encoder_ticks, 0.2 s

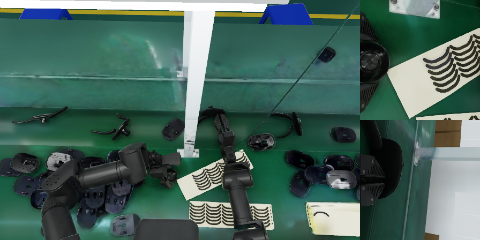R joints -16 -14 9 -71 -11 1 5, 681 -238 29, 97 15 -21, 16 -98 7, 12. L joints -62 35 -76 -114 27 73 -40, 377 0 13, 1 -33 -94, -100 -4 1, 70. Camera 57 -32 1223, 45 0 -89, 2 -100 1
1871,1891,2150,1238,1923,2060,2101,12,1340,2441,1183,746,2360,2873,1589,70

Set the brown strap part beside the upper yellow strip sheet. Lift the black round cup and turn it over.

1891,1881,2147,1201,1922,2059,2102,0,1324,2443,1196,728,2373,2897,1580,28
